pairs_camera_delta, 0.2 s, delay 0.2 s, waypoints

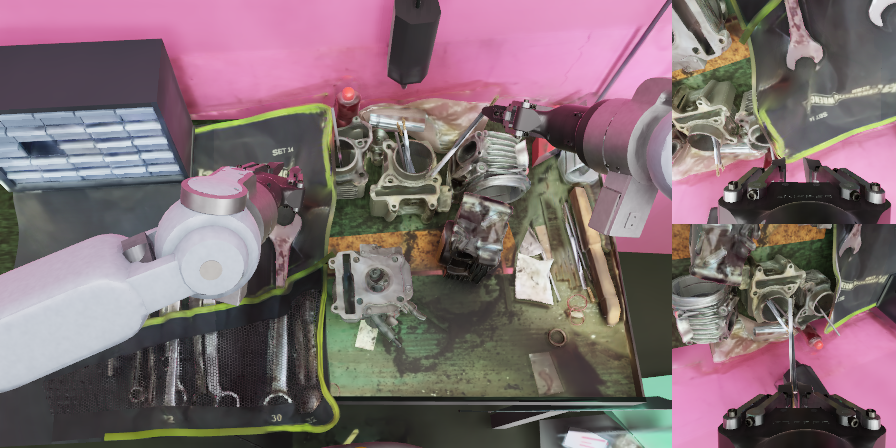R 194 -141 740, -40 -29 87, -90 -5 -43, 6. L -65 -77 810, 18 -33 93, -97 -24 10, 20. Camera 918, 0 -39 -92

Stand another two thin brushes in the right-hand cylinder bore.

R: position x=-56 y=-37 z=+20 rotation rx=+12.3 ry=+4.1 rz=-33.5 grip=-6 | L: position x=+0 y=+0 z=+1 rotation rx=+0.4 ry=+0.2 rz=+0.1 grip=+1
